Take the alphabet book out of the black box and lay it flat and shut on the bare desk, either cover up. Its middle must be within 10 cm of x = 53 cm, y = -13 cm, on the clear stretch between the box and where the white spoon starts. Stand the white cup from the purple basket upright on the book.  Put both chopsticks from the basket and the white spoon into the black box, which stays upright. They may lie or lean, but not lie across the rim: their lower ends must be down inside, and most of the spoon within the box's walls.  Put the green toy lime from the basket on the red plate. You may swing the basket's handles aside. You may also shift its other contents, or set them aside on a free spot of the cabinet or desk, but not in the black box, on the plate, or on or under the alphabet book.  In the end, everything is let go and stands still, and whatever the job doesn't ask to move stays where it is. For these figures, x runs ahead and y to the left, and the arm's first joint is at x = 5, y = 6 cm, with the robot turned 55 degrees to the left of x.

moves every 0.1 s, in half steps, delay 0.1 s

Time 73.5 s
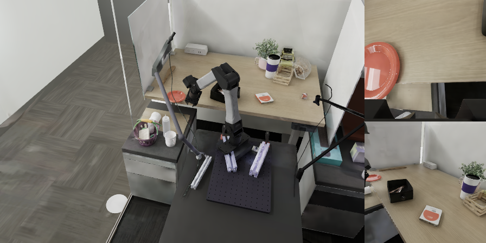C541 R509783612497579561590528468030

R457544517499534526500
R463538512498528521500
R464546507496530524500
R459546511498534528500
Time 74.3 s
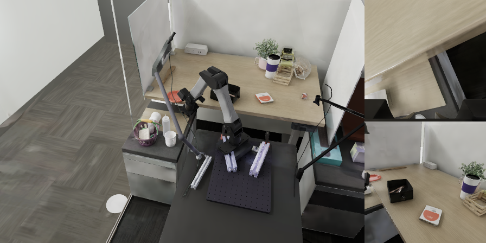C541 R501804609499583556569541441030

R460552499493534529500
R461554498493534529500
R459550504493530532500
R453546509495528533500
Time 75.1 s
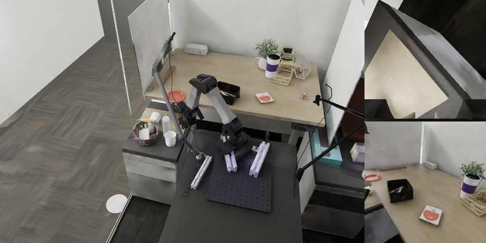C541 R493824608495585552540550423030

R443514553508504532500
R450510558510500528500
R450504561512496525500
R457502565514492522500
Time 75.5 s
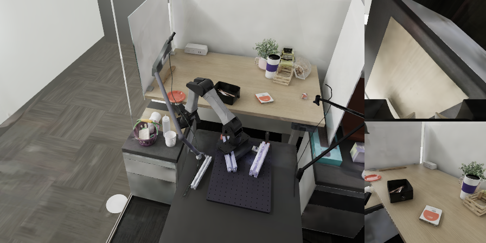C541 R485827614484580557532559426030

R462500564517488518510
R465498561519486515510
R466498554519482511512
R466498552521480509506
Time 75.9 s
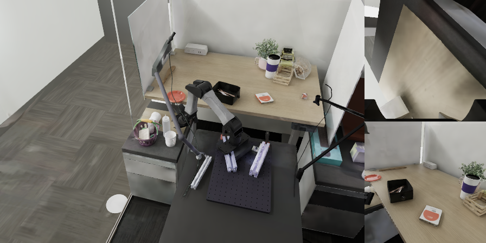C541 R480828621474573564529569433043

R468496548521480509511
R469494547522480507506
R471496541520478506509
R470496538521478504505
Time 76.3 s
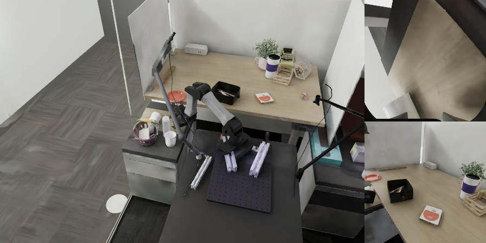C541 R475828626465565568531576443055

R471494536521476504509
R471494533519476503505
R470492531519476503508
R469490532522476503500
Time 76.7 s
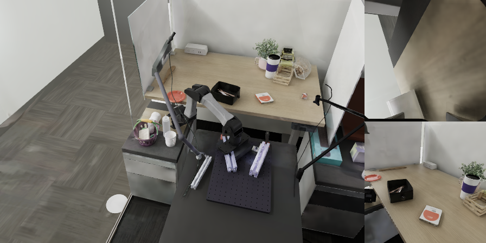C541 R470829629457558569535581454066

R470488528522478503507
R473490526519480503500
R479490524515482503500
R480490523515484503500
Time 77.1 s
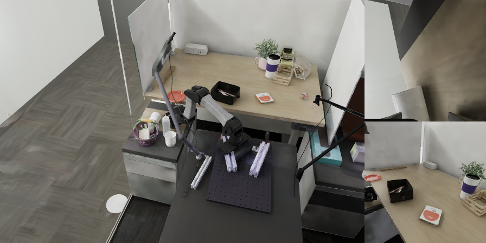C541 R466828630450552569538585464072

R482488524515484503500
R482486524515486503500
R484488523515488503500
R490488522512490503500
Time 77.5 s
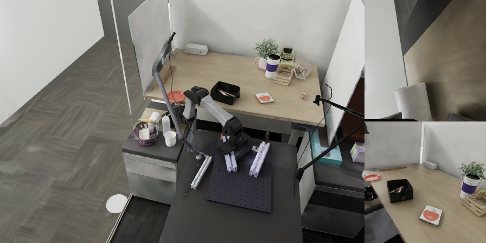C541 R463827631445548568539587470072

R494492520508494503500
R498494521506496502500
R497492522506498502500
R500492522505498503500
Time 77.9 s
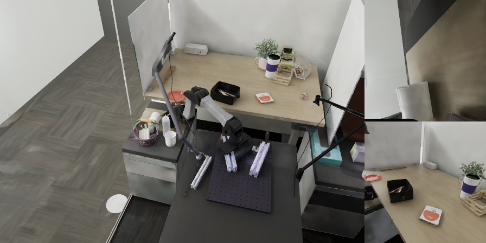C541 R462827630444548568540587472072

R500494522505498503500
R502494518
R502498511
R499498504
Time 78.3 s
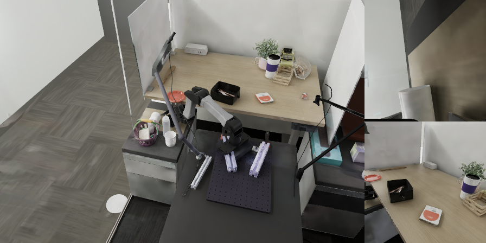C541 R463827633443546568539588473072

hold
hold
hold
R491500503504496501491
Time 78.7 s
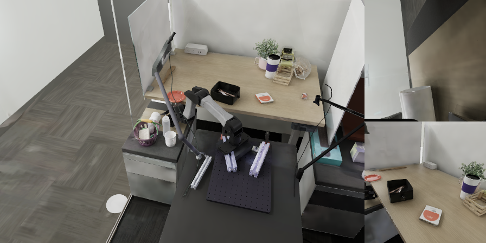C541 R462826633443545568539588474072

R482504505509490501491
R477506506511486502508
R476508503512484501513
R477508502512486501500
